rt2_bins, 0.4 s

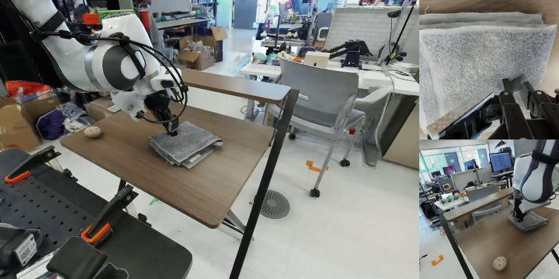R 639 31 33, 23 -7 -97, 28 96 0, 17. Camera 229 -383 393, 69 45 -57, 53 -85 -2

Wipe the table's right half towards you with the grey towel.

0 128 128 128 128 128 128 254
